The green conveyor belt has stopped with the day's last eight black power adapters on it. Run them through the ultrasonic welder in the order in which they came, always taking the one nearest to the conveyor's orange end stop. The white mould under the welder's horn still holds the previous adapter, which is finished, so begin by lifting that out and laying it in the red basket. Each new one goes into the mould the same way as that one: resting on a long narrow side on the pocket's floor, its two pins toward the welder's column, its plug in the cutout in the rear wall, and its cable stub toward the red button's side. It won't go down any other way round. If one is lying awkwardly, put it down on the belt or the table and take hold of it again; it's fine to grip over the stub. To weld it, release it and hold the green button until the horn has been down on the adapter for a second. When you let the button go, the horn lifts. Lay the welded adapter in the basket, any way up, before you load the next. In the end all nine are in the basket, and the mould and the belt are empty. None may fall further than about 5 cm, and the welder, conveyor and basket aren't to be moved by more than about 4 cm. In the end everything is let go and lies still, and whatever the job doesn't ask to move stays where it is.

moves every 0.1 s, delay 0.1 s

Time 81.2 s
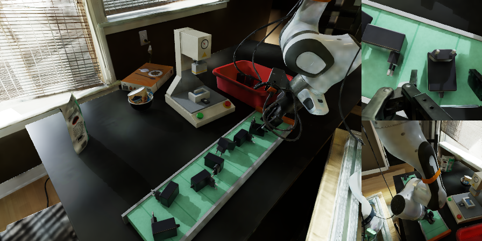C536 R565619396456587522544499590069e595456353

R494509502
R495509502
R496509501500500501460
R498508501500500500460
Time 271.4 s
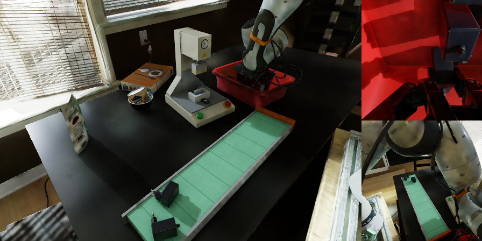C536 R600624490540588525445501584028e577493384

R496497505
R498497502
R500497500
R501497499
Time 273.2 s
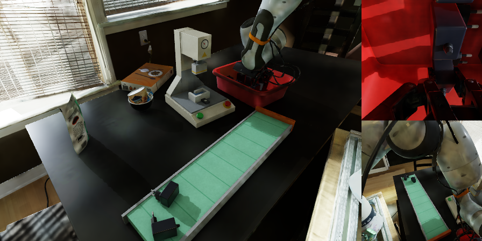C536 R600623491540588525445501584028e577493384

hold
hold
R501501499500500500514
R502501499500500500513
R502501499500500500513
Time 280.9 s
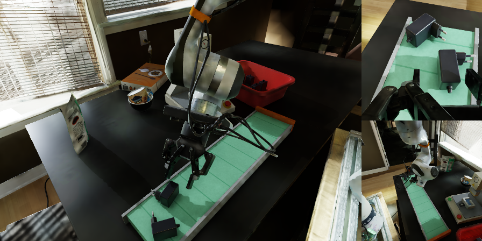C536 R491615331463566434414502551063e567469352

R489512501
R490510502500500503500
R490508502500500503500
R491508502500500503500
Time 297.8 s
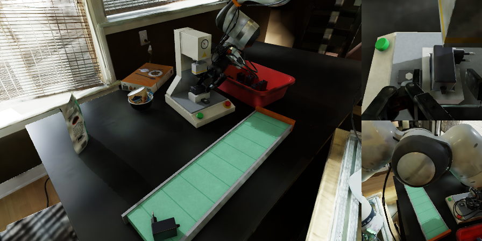C536 R517611459436565458445500584055e586500391

R500495498499501500460
R501496498499500500460
R501496498500500500460
R501496498500499500468
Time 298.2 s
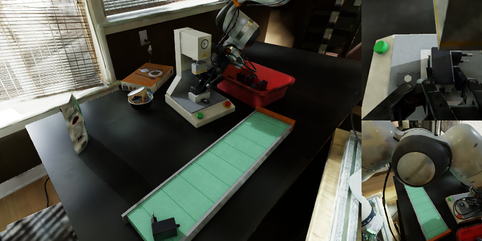C536 R517611459436565459446500584028e585500391

R501496497500499500472
R501497498500499500472
R502498498500500500472
R502499498
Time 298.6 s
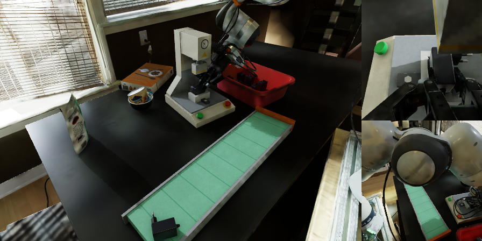C536 R517610459436565458446500584028e585499391

R502500498
R501501498
R500501498
hold
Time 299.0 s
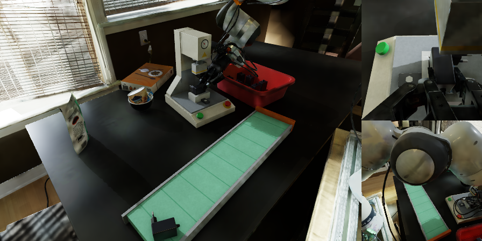C536 R517610459436565459446500584028e585498390

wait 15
R501499499
R501496499
R501490500
R501483500
R508477496500499500490
R516473493
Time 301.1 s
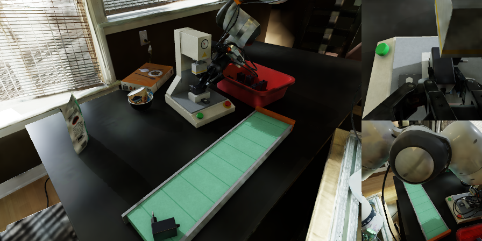C536 R517608458436565459446500584028e586495389

R541470487501495499490
R563470482502493499490
R583466487503488498490
R593462493504485498490
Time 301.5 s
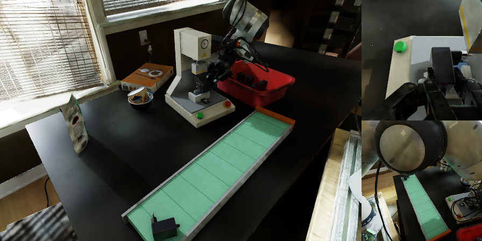C536 R534601453440566455439500579028e591488387

R592457511505481497490
R586455525507477496490
R576457537508472495490
R568461547509469493490
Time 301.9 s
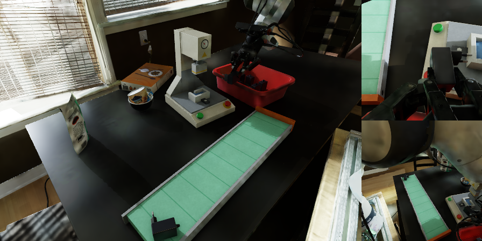C536 R561588456453570447423497564028e598485387

R565468549510465492490
R565477550511462491490
R565491544512459490490
R565500540512458489490
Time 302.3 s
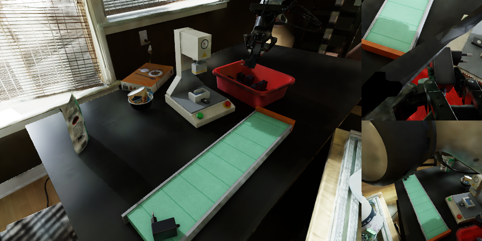C536 R580579465479579443405496530028e600490390

R559514534512456489490
R554522530512456489490
R543536528513455489490
R536546527514456489490
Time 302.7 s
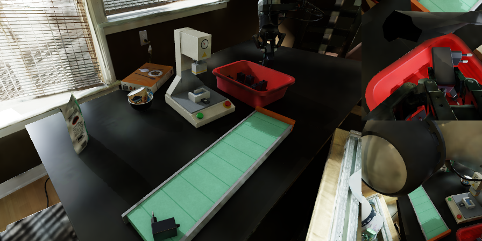C536 R595586472510586450401503486028e596494392

R527556522513459489490
R521559517511462490490
R517550511509471493490
R514541509507479495490e494498497
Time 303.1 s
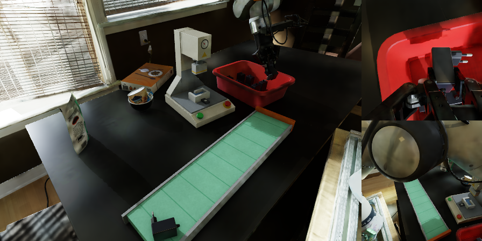C536 R599604475530589465411513455028e591494390

R514529509505487497490
R512521510504493498490
R510518511504496499490
R508519512504497499490
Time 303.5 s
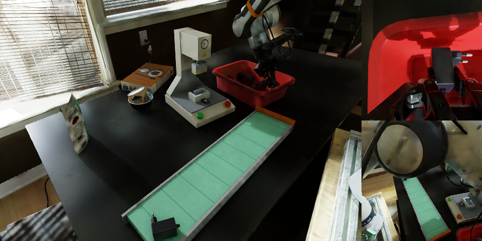C536 R602614472535589470416515448028e589494390

R508522513504497499490
R507524513503498499490
R507522514503498499490
R506520515503498499490
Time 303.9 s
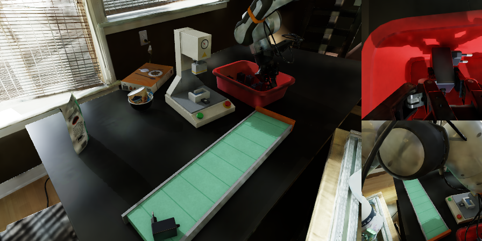C536 R604621471536588470417516447028e589496390

R504514517503498500490
R504510516503499500490
R503506516503499500490
R503504516503499499490
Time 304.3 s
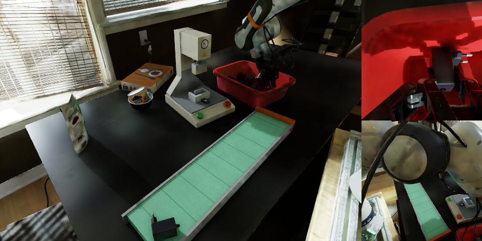C536 R604623471535589470417516447028e589497391

R503503516503499499490
R503503516
R503503516
R503503516
R502503515
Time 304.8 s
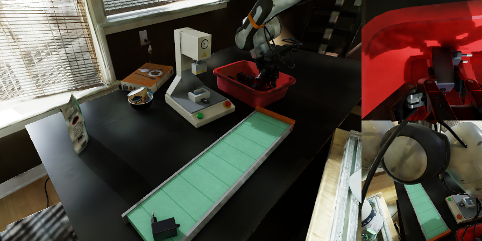C536 R605624472536589471417516446028e590498391

R500501513
R499501510
R498500506
R498500502
